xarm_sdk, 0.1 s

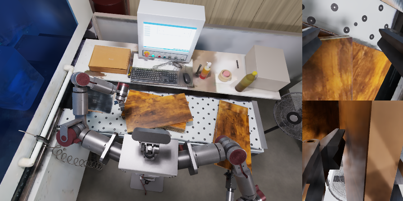R 37 -630 112, 97 -22 -3, 3 -1 100, 22. L 397 283 170, 36 18 -92, 88 25 39, 66. Camera -184 -4 1379, 46 3 -89, 10 -99 2
right.set_servo_cartesian([37.4, -630.4, 111.7, 91.9, -0.1, 77.0])
right.set_gripper_position(225)
left.set_servo_cartesian([396.7, 282.8, 170.4, 156.7, -3.8, 107.3])
left.set_gripper_position(680)

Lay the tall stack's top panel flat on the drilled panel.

right.set_servo_cartesian([37.3, -629.7, 94.1, 93.9, -0.1, 77.0])
right.set_gripper_position(125)
left.set_servo_cartesian([411.6, 292.9, 163.2, 157.2, -3.6, 107.7])
left.set_gripper_position(698)
